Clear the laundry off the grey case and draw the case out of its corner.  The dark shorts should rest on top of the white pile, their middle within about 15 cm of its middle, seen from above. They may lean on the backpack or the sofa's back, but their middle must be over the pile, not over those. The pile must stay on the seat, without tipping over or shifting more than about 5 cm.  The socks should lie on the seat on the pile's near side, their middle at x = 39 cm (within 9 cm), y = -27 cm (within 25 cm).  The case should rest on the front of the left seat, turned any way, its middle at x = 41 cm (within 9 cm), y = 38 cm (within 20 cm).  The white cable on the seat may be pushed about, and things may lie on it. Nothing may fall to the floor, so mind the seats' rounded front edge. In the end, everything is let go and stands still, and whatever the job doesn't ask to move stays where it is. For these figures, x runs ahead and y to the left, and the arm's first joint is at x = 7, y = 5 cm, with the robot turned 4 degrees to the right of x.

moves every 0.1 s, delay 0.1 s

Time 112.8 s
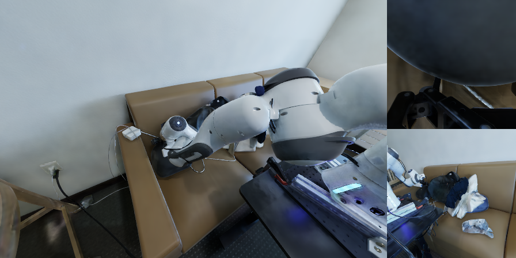C542 R457652382463582543417492445087e560538305

R525519463495502494500
R525520462495502494500
R525521461495502494500
R526521460494502493500
R527522459494502493500
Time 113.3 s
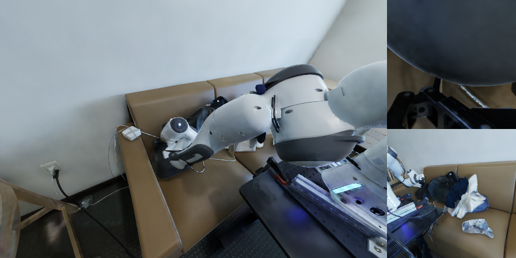C542 R458651380463582544417492445087e560536303

R528523458493502493500
R529524457493502493500
R529524456493502493500
R530525455493501492500
R530527453493501492500
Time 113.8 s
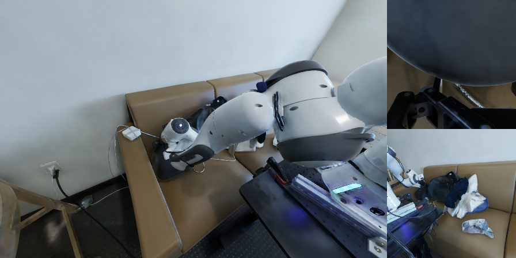C542 R460651377463582543417491446087e559533301

R531528452492501492500
R532529451492501492500e496483483
R533530450492502492500
R535530449492502491500
R536531449491503491500
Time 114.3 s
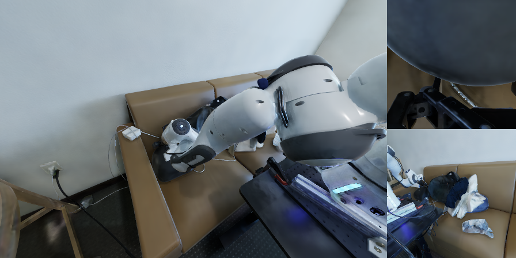C542 R460650375463583542417491444087e558530300

R537531447491503491500
R538532447491503491500
R538532447491503491500
R538532447491503491500
R538532446491503491500
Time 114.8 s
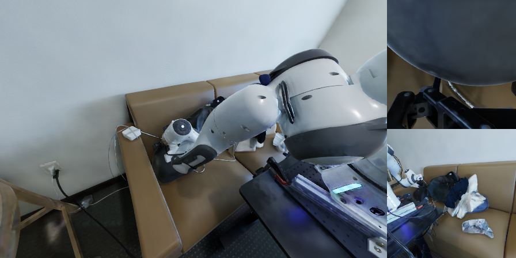C542 R462650372463583542417491445087e558528299

R537532448491502491500
R537532448491502491500
R538532448491502491500
R537533449492502491500
R535535451492502491500
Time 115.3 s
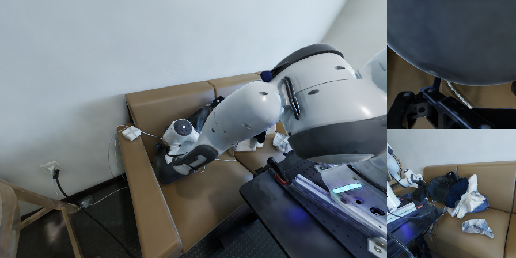C542 R463649370464584541417491445087e558525298

R534535452492502491500
R534535454492502491500
R500500500500500500500
hold
R500500500
hold
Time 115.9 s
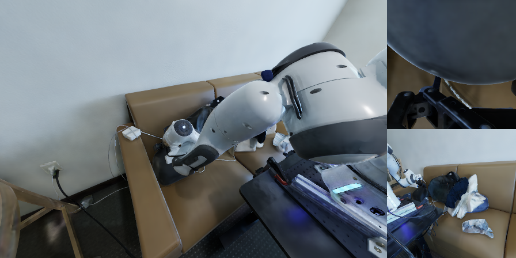C542 R463649369463584541417491444087e558525298

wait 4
R500503506494502496500
R499505513488503492500
R498508518483504488500
R497507521481504487500
R495509518483503489500
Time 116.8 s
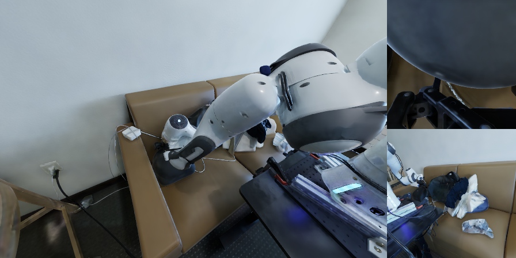C542 R464652372472590533414492449087e558526304

R493514513485502491500
R493523506488501492500
R493532501490500493500
R495530495493499495500
R497524491495499497500
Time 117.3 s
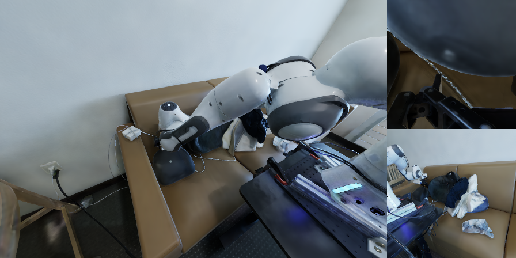C542 R464657376485597516411494454087e562532316

R500515486
R503506483
R508499478
R513496475499500498500
R520495468498500497500e487455487
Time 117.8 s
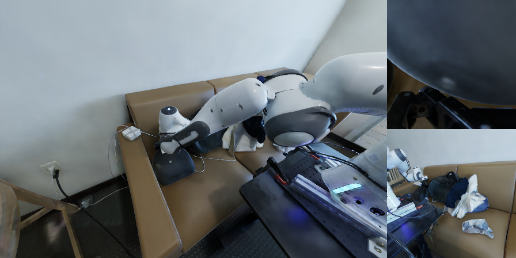C542 R464663374485598514411493454087e563538317

R526495461496499495500e487451485
R531497455495499494500
R535500450494499493500
R537502446494499492500
R539504442494499492500
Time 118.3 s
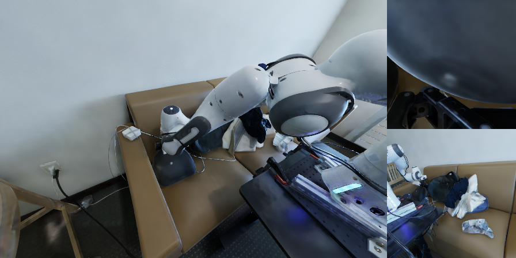C542 R467659370484598514411492454087e561528315

R540505439494498492500
R542507435493498492500
R538510439493498492500
R541512435492496491500
R538514439492496492500
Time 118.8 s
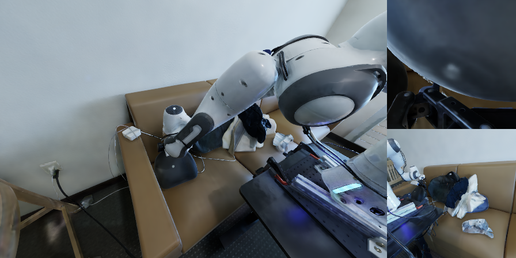C542 R472656365486598514411493454087e559519313

R542513437492494491500
R500500500500500500500
R500500500
hold
hold
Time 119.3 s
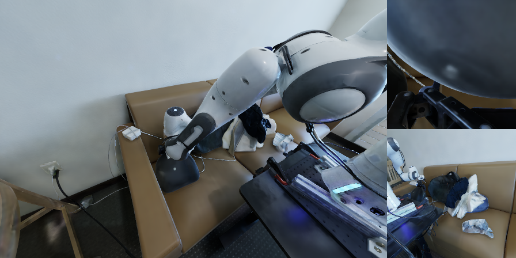C542 R474657362486598512412493453087e559517312

R502502498
R502502497
R502501497
R502501497
R507503493498499498500
R511504490497499496500
R516505486496498495500
R521507483494498493500
R525508479493498492500
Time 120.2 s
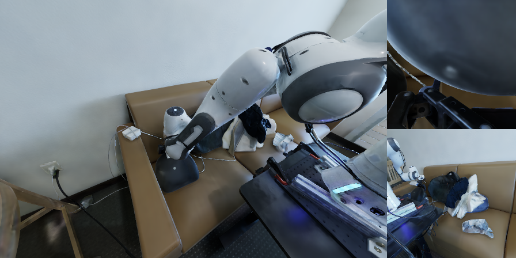C542 R473657362486598512412493453087e559518312

R529509476492497491500
R532509473492496491500
R535508471492495491500
R540507468491494491500
R544507465491493491500
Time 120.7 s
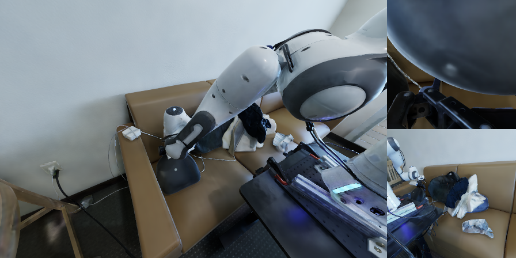C542 R476657360489599509412494453088e559516312

R547507463491492491500
R549507463491492491500
R551506462492492492500
R552505462493492492500
R554504459494491493500
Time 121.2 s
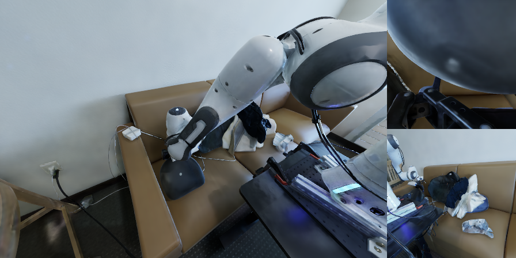C542 R482657353493600503414495448088e560511312

R556504457495491494500
R549504465496493495500
R549504466497493495500
R547503469498493495500
R546504470498493495500
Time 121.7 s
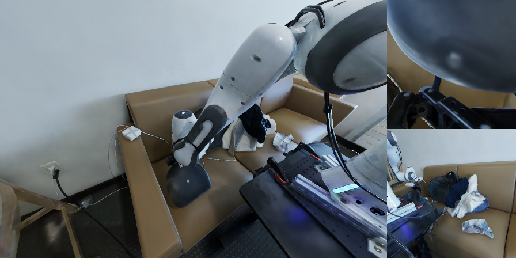C542 R490657344494600500418495444088e560504311

R542504475498494495500
R540504478498495495500
R538505480499495496500
R537505481499495496500
R536505482499495496500
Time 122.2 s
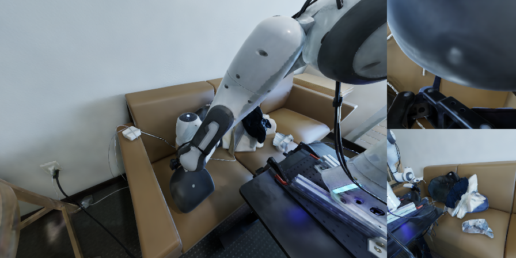C542 R495656338494600499419495441088e561500310

R536505483499495496500
R535504483499495496500
R534504484499495496500
R532505486499496495500
R530505489499496496500
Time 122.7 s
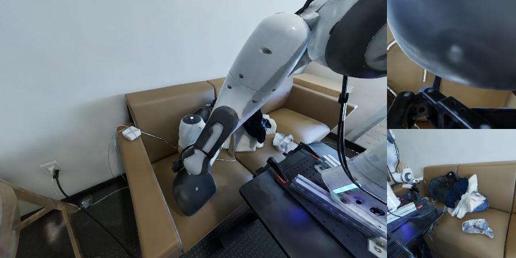C542 R498656335494600499421495439088e561499310

R528505491499497496500
R527505492499497496500
R526505492499497496500
R526505493499497496500
R526505493499497496500
R526505493499497496500
R517503498499497496500
R509502503499497496500
R500500508499497496500
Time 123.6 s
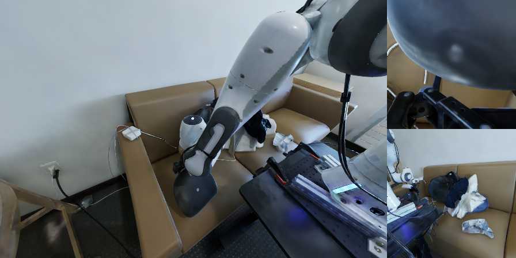C542 R498656335494600499421495439087e561498309

R492499513499497496500
R484496518500497497500
R477492523501498499500
R478474522
R481458520
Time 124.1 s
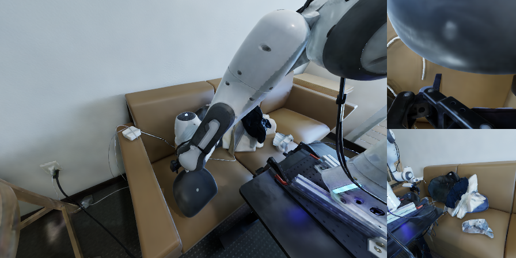C542 R495655337498600496422496438087e561498310

R488442515
R494429511
R500421508
R506418505
R510418504
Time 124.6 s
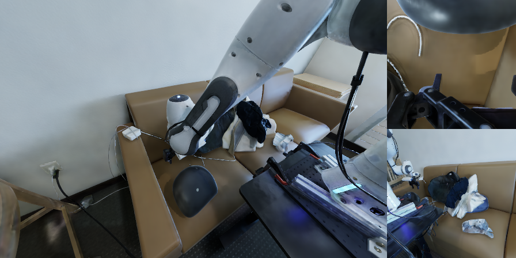C542 R487637341496600497423495437087e564489309

R512419504
R514441503
R515462503
R515481503
R513492504
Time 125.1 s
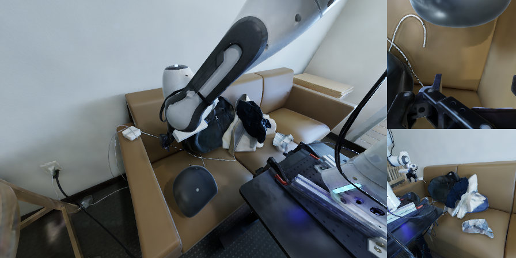C542 R487616341496600496423495436087e571475306

R511495505
R507494504
R503493502
R500494501
R499496500
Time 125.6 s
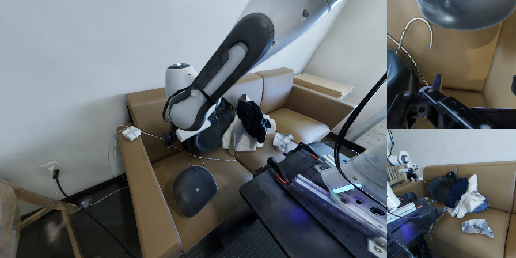C542 R490615342498600498422497437087e572473306

hold
hold
R499502501
R499502501
R499502501
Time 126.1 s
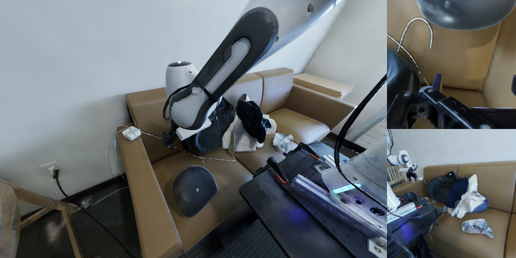C542 R490614341498600498422497437087e573472305

R498502501
R498502501
R498502501
R498502501
R498502501
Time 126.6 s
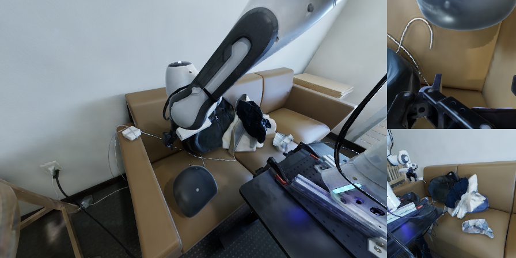C542 R490614341498600498422497437087e573472305

R498502501
R498502501
R498502501
R498501501
R498501501
